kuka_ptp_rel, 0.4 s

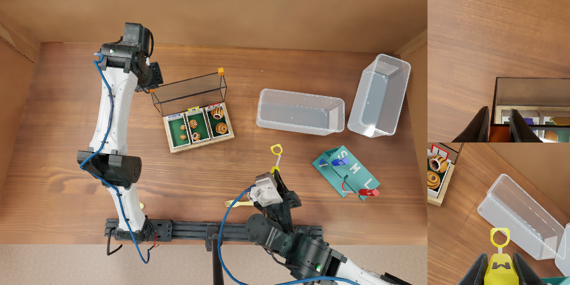R joints 66 43 48 -59 53 9, 194 -155 259, 87 -3 -49, 29 -78 55, 18. L joints -5 131 138 -82 -6 -20, 491 231 188, 25 8 -96, 29 -96 -1, 16. Camera 156 9 862, 20 0 -98, 4 -100 0

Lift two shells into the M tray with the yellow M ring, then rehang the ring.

R: PTP_REL {A1 -2.87, A2 -1.10, A3 3.87, A4 -12.93, A5 -0.44, A6 14.19}
R: GRIP(2.4)
L: PTP_REL {A1 0.07, A2 -0.02, A3 -0.03, A4 0.02, A5 0.02, A6 0.07}
L: GRIP(10.8)
